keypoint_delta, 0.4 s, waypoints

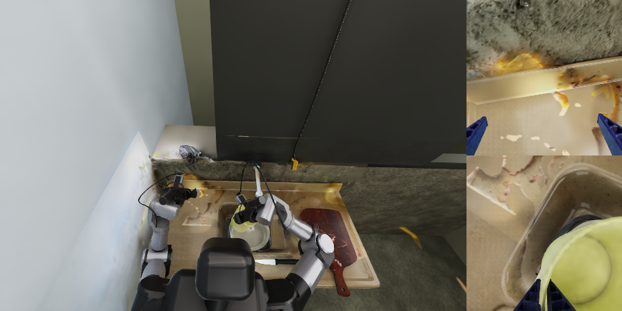R 53 958 426, -45 85 28, 82 26 52, 8. L -243 913 587, 12 57 81, 99 2 -15, 103. Camera 1138, 2 73 68, 100 -3 0

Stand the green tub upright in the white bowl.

R500513482562532485549519481
